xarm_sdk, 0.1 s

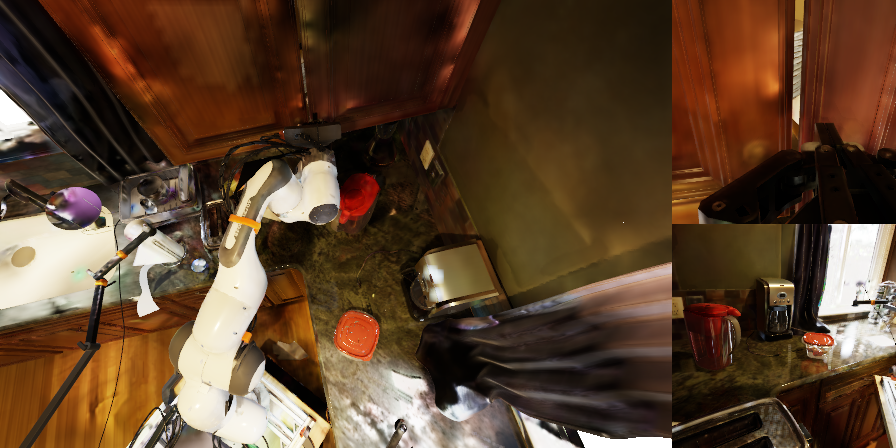R 786 222 627, 76 63 -18, 64 -77 1, 0. Camera 291 -193 1324, 34 23 -91, 57 -82 0
arm.set_servo_cartesian([785.6, 221.5, 627.1, 178.0, -79.5, 41.8])
arm.set_gripper_position(2)

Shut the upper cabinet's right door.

arm.set_servo_cartesian([796.8, 217.2, 631.9, 180.5, -80.3, 38.3])
arm.set_gripper_position(3)
